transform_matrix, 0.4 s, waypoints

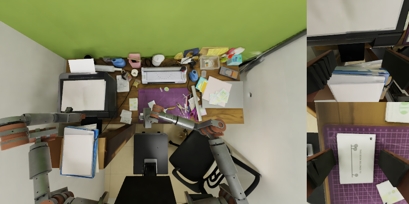R 421 37 28, 3 26 -96, 100 1 4, 69. L 433 430 272, 0 -1 -100, -3 -100 1, 72. Camera 462 -37 897, 9 0 -100, 0 -100 0
right matrix: -0.021 0.999 0.031 0.421 0.964 0.012 0.264 0.037 0.264 0.035 -0.964 0.028; gripper: 0.069
left matrix: 0.999 -0.032 0.003 0.433 -0.032 -0.999 -0.014 0.430 0.003 0.013 -1.000 0.272; gripper: 0.072

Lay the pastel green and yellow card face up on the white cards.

right matrix: -0.020 0.999 0.031 0.422 0.965 0.011 0.263 0.036 0.262 0.035 -0.964 0.033; gripper: 0.072
left matrix: 1.000 -0.030 0.003 0.433 -0.030 -0.999 -0.014 0.430 0.003 0.013 -1.000 0.272
